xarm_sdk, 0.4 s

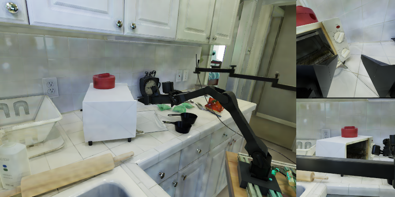R 649 -140 106, 98 1 -21, -5 -96 -26, 59. Camera 237 748 433, 37 -88 -31, -91 -40 6
arm.set_servo_cartesian([648.6, -139.9, 105.7, -128.8, -70.1, -52.1])
arm.set_gripper_position(583)

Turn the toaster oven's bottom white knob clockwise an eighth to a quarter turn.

arm.set_servo_cartesian([648.6, -139.8, 109.2, -128.3, -70.5, -52.9])
arm.set_gripper_position(589)
